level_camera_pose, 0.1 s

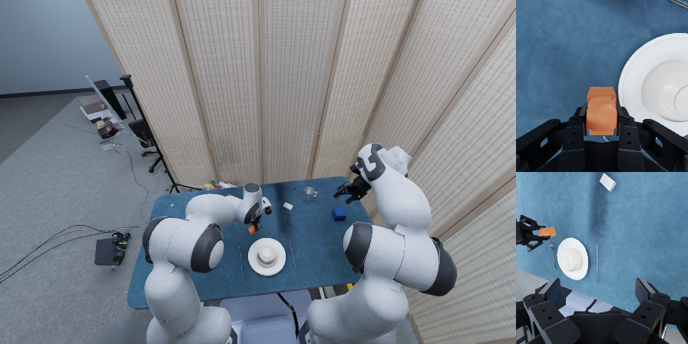R 375 802 600, -55 83 -7, 82 56 10, 85. L -44 1021 592, 0 100 -1, 46 -1 -89, 28. Camera 1136, -2 71 71, 100 3 0
R594700400445583493582556510085 L489755398500600499546499411028

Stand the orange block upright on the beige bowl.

L493754391501600499547499412000
